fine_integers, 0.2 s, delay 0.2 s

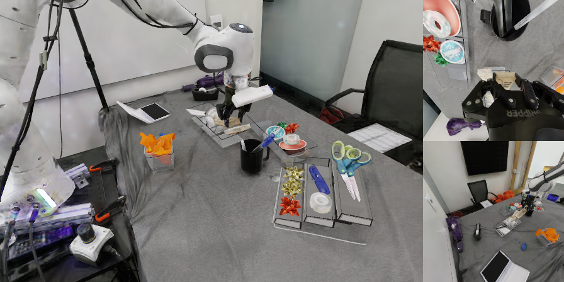R 649 -34 139, 1 16 -99, -100 0 -1, 51. Camera 246 -732 618, 33 75 -57, 89 -44 -7
64924,-3371,13884,-21327,21259,1627,5139

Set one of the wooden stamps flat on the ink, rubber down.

60973,4668,15800,-21100,20007,3384,1120
